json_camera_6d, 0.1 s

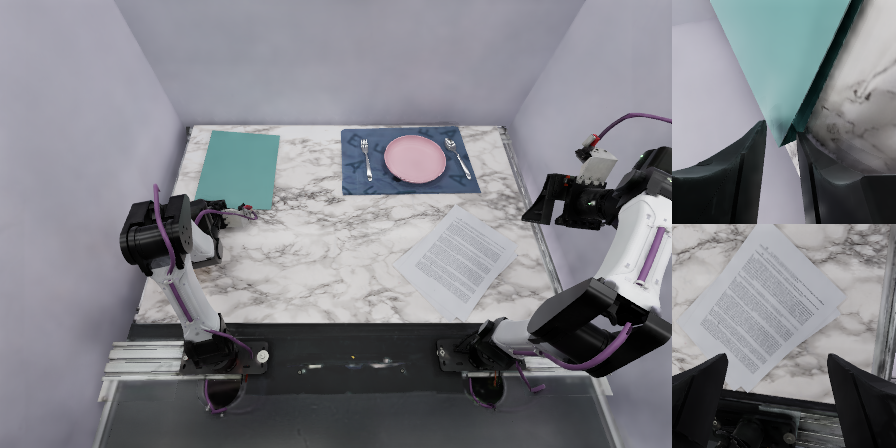R 461 -16 720, -19 -13 97, 98 9 20, 82. L -406 -53 981, -20 -56 80, 9 80 59, 24. Camera 852, 0 -49 -87
{"right": {"position": [0.461, -0.016, 0.720], "rotation": [0.118, -0.987, -0.107, 0.976, 0.095, 0.199], "gripper": 0.082}, "left": {"position": [-0.406, -0.053, 0.981], "rotation": [0.975, -0.189, 0.115, 0.086, 0.804, 0.589], "gripper": 0.024}}

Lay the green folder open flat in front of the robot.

{"right": {"position": [0.461, -0.016, 0.720], "rotation": [0.118, -0.987, -0.107, 0.976, 0.095, 0.199], "gripper": 0.082}, "left": {"position": [-0.403, -0.067, 0.987], "rotation": [0.975, -0.189, 0.117, 0.085, 0.804, 0.589], "gripper": 0.024}}
